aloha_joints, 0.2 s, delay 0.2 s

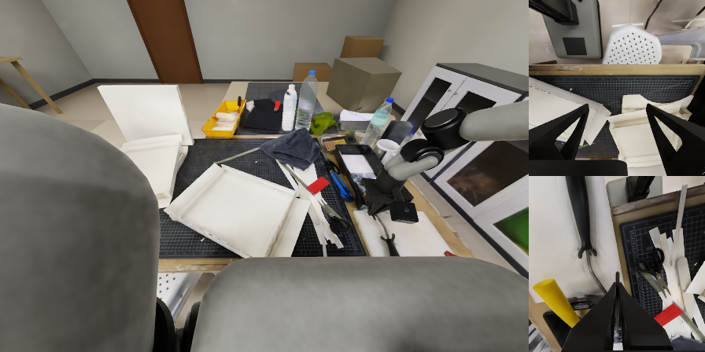R joints -99 59 -112 -95 -24 -52 -41, 321 -248 77, -19 4 -98, 19 98 0, 4. L joints -63 119 -67 -128 -89 -66 3, 226 408 155, 1 0 -100, 0 100 0, 89. Torso joints 553. Base. Camera 64 61 488, 70 0 -71, 0 -100 0
[-1.106, 2.071, -1.168, -2.233, -1.562, -1.160, 0.054, 0.99, -1.735, 1.022, -1.962, -1.652, -0.422, -0.908, -0.712, 0.05, 0.553, 0.000, 0.000, 0.000]

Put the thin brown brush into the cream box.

[-1.106, 2.071, -1.168, -2.233, -1.562, -1.160, 0.054, 0.99, -1.952, 1.200, -2.037, -1.940, -0.539, -0.705, -0.725, 0.00, 0.553, 0.000, 0.000, 0.000]
